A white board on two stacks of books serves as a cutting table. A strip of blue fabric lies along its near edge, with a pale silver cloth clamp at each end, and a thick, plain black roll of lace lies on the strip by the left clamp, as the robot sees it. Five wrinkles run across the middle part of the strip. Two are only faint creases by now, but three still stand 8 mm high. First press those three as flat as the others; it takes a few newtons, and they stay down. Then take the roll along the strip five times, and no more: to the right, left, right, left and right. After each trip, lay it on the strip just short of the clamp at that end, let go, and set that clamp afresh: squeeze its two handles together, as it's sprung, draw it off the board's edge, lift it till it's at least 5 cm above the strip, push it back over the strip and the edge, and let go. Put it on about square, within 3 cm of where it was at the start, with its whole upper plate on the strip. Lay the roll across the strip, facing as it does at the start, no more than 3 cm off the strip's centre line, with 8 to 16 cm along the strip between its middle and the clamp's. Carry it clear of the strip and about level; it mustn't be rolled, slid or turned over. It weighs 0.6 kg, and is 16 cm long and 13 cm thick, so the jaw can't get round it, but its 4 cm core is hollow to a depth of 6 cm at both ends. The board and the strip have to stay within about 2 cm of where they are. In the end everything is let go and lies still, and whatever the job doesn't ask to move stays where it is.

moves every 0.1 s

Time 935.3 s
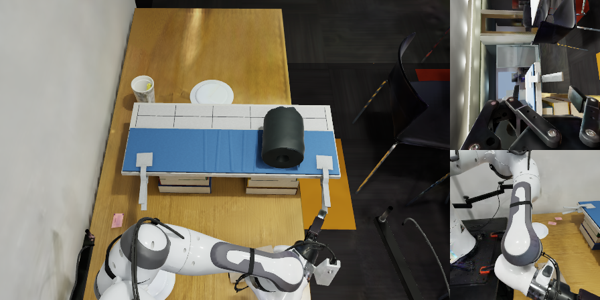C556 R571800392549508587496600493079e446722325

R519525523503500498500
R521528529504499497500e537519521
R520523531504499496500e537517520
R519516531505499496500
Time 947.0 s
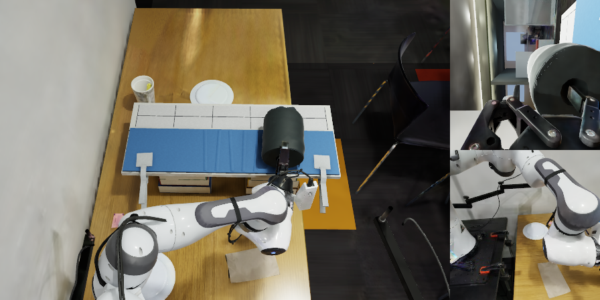C556 R542776440517501599500600499078e442718323

R507504518
R507504517
R506504514500499500460
R506504510500499500460
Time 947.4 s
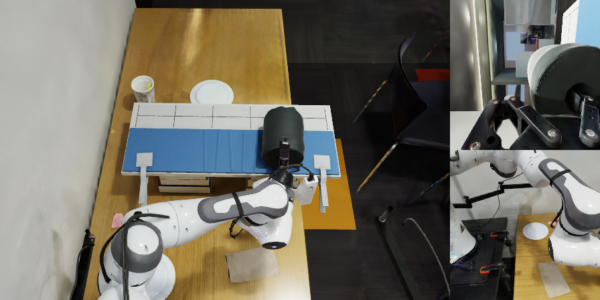C556 R543776444516501599500600499070e444719324

R505503506500500500460
R504503503501500500460
R502503500500500500460
R501500499501500500460
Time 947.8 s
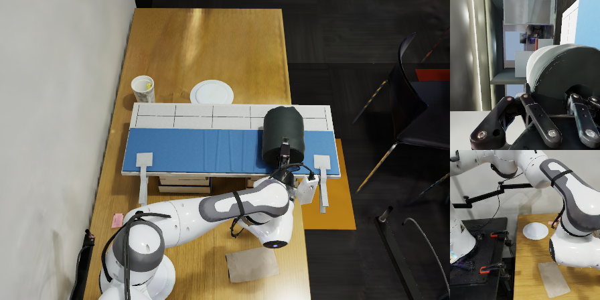C556 R543777444516501599500600499048e445719325

R500494499501500500460
R499488498501500500460
R499479498
R500469498
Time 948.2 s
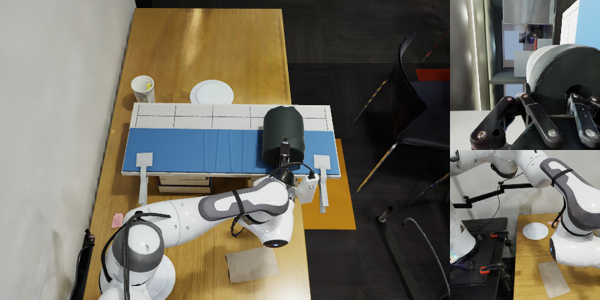C556 R543776445516502599501600498048e445719324

R486462498
R472457497503500501490
R450458497504498502490
R434462496504497502490
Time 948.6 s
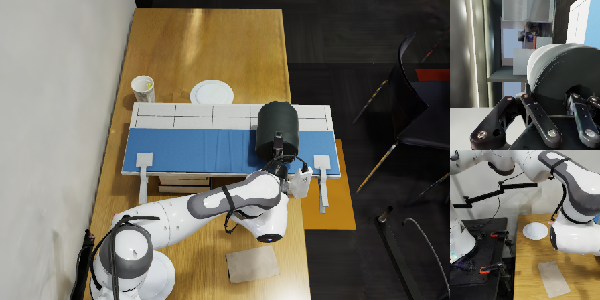C556 R534769446514503599502600496047e439716320

R424468495504496503490e466467462
R422472494504496502490
R424476493504496502490
R428477494505497501490
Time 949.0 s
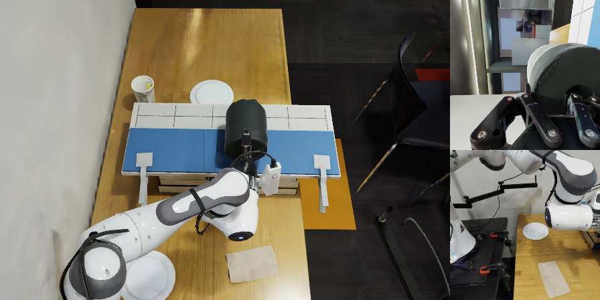C556 R509767446507505600501600495047e428712308

R430479495506497501490
R431480496506497500490
R431484497506497500490
R430488498505497500490
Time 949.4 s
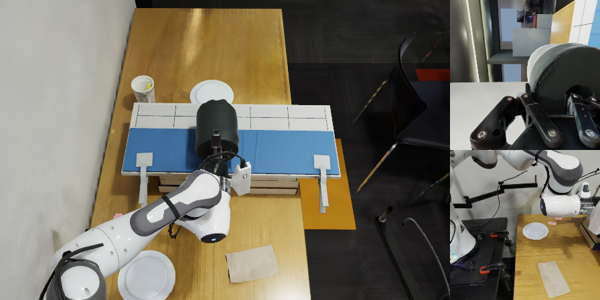C556 R486767445501504600501600496047e422711298

R430495499505499501490
R430500501505501501490
R445503503505502501490
R460504504504502501490
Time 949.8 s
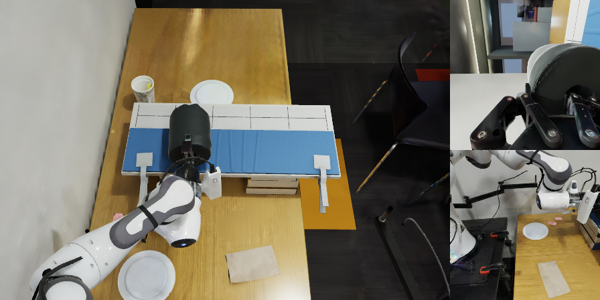C556 R464771443499504600500600496047e418711291

R482498506504502500490
R497492507504502500490
R504487507505502499490
R506486507505502499490
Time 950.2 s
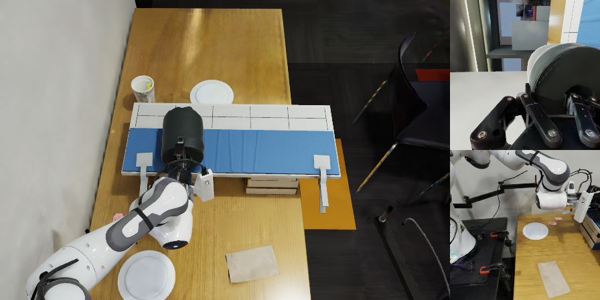C556 R461774443499504600500600496047e417712290

R505486507505502500490
R504486507505502500490
R503487506504501500490
R501489505503500499490
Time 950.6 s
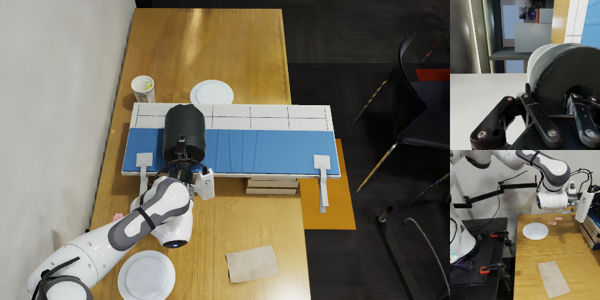C556 R462772444501502600500600498047e418711291

R500491502
R499494500
R499497499
R499500498
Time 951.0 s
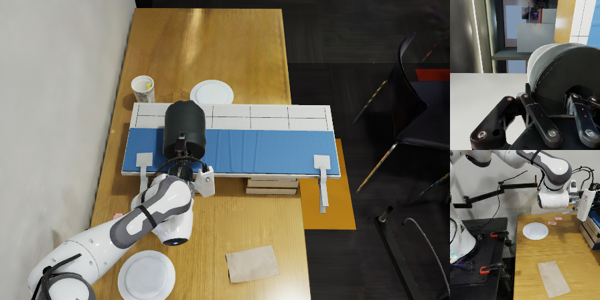C556 R462769445501500600501600500047e419710292

R499502498
R500503497
R500503497
R500503497
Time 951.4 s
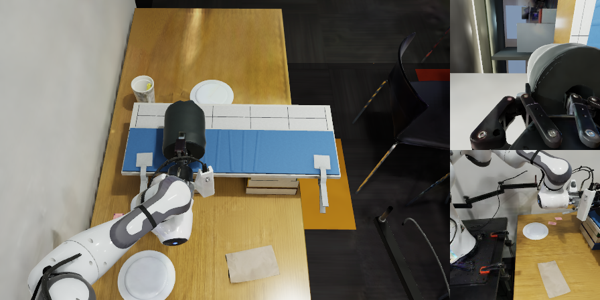C556 R462770445501500600500600500047e419709292

R500502498
R500501498
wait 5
R499506502
R499513504
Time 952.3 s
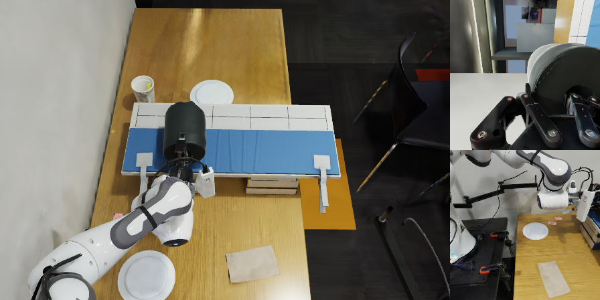C556 R462771445501500600500600500047e419709292

R499518505
R501520505
R503518507
R504516508
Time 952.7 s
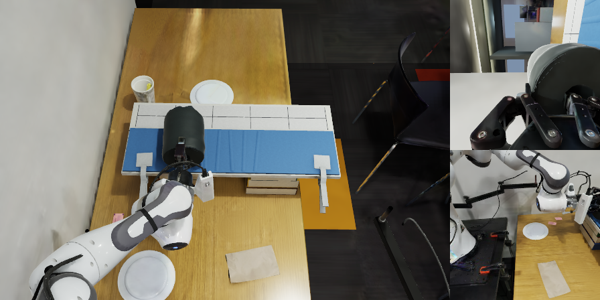C556 R461774444500501600500600499047e419710292

R504512509
R503510509
R502508508501501499532
R502508507501501499532
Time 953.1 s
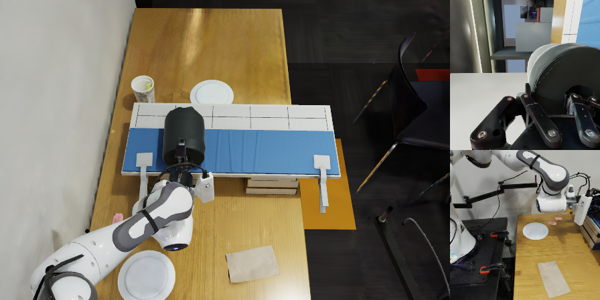C556 R461775444501500600499600500051e419711293

R502509506500501499532
R503512505499501499524
R503514504499501499516
R503517502498501499506
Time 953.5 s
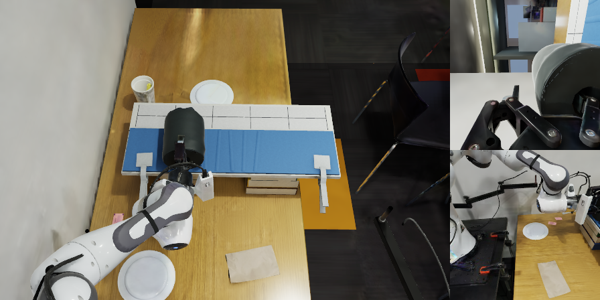C556 R461774444501498600499600502079e419711293

R503517497498501498500
R503517491497501498500
R503517485497501498500
R503517479497500498500
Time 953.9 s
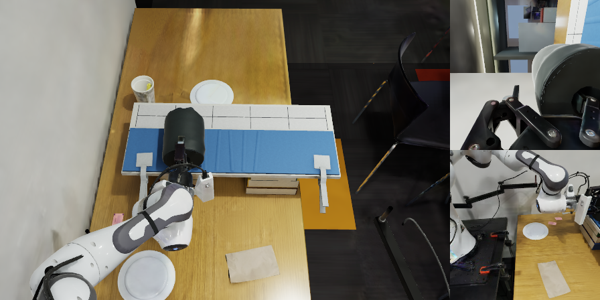C556 R461774443501498600499600502079e418711292

R503516473
R503515470
R503514467
R503514466
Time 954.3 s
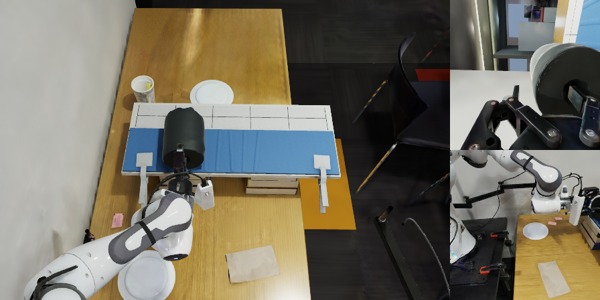C556 R461775436500498600502600502079e416711286

R503513464498501502500
R504512463498501502500
R504512472497501502500
R504512482497501502500
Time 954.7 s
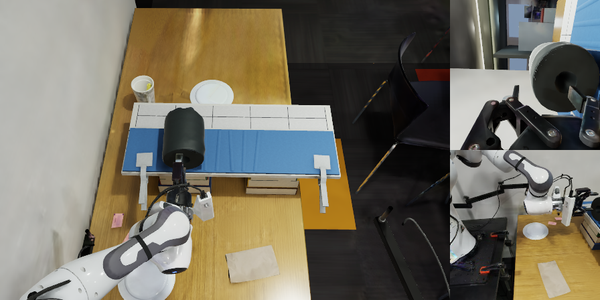C556 R461775427500498600503600502079e414710279

R504511491497501503500
R505510496498501503500
R505510498498501503500
R505511498498501503500
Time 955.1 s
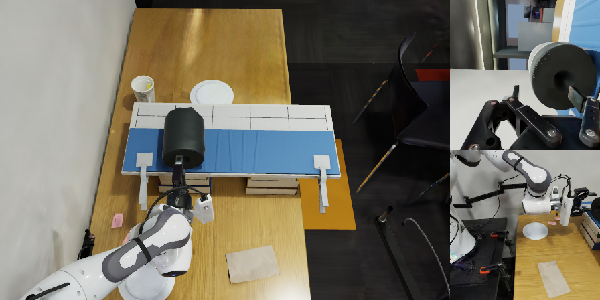C556 R461775426500499600502600501079e414709278

R504510499498501502500
R503508500
R503505501
R503503502
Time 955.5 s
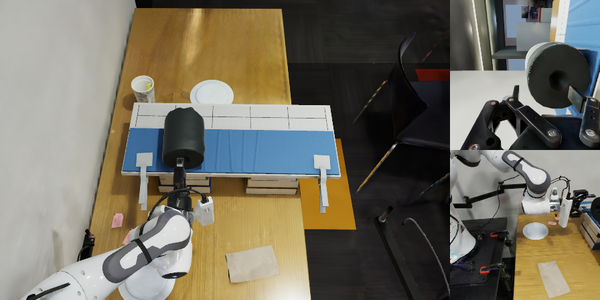C556 R461777425500500600500600500079e413710278

R503502502
R501502502
R500502502
R499501502
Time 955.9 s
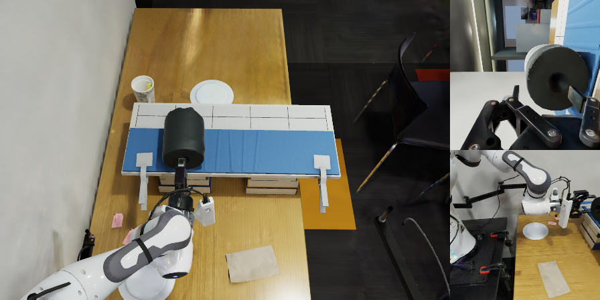C556 R462778425501500600500600500079e414710279

R498501502
R498501502
R499500502
hold
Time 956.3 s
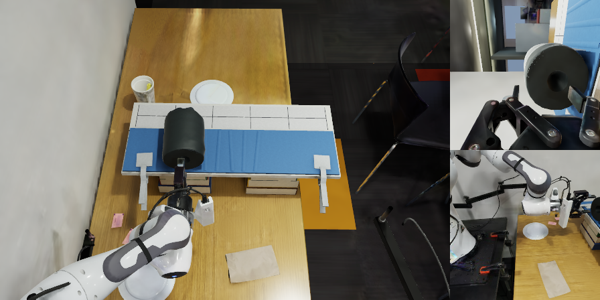C556 R462778425501500600500600500079e414710279

hold
hold
hold
hold
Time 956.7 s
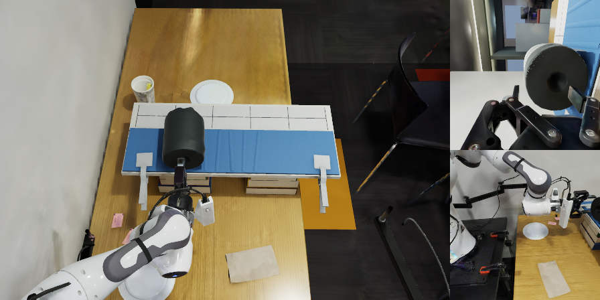C556 R462778426501500600500600500079e414710279

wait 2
R502505498499501500500e501498502
R507521491497501499500e504491509
R510544481493501498500e510482519
R509566468489500497500e517469530
R499574455488498496500e526453539
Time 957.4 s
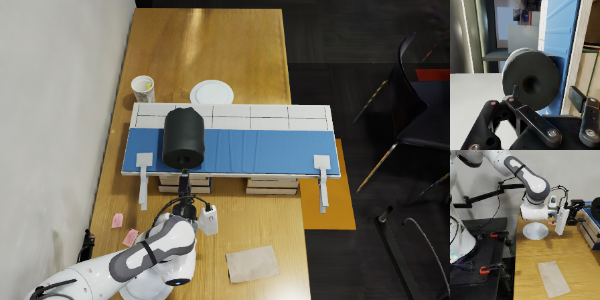C556 R465793421502508600502600492079e415710283

R481568446488496497500e535437543
R459549442490494499500e545423543
R438522444493491501500e553415539
R425493450497490502500e558412533
